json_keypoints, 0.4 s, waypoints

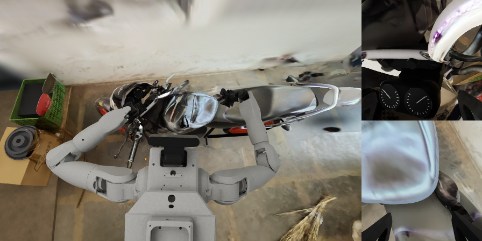R 619 -343 1060, 28 48 -83, 93 -35 11, 66. L 442 253 1183, 28 3 -96, -65 74 -17, 89. Camera -7 -21 2316, 34 -1 -94, 2 -100 1
{"right": {"points": [585.2, -401.1, 1159.3, 578.9, -328.0, 1054.9, 659.1, -358.6, 1064.4]}, "left": {"points": [409.1, 250.5, 1298.6, 406.9, 293.8, 1174.1, 478.1, 213.2, 1192.7]}}

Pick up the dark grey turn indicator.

{"right": {"points": [694.9, -428.0, 1153.1, 648.2, -384.2, 1042.6, 735.9, -380.8, 1041.7]}, "left": {"points": [409.1, 250.5, 1298.6, 406.9, 293.7, 1174.1, 478.1, 213.2, 1192.7]}}
